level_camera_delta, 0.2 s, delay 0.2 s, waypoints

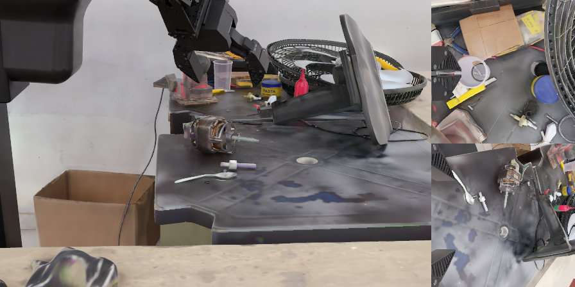R 24 196 988, 25 71 66, 93 0 -36, 96. L 16 250 1988, 2 100 2, -19 3 -98, 4. Camera 428, 0 30 95, 100 0 0

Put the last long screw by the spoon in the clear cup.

R500500500500499500499 L510545502500500500496
